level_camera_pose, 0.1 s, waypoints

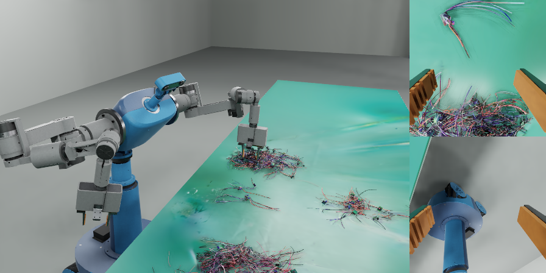R -368 695 1067, -25 95 17, -95 -20 -23, 68. L 220 700 1641, -5 100 -2, -93 -4 36, 64. Base. Camera 840, 0 34 94, 100 0 0
R408674517475595517405480477068 L555675660495600498407496536064 B500500500

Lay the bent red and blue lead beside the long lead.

L554674662497600499406497535066
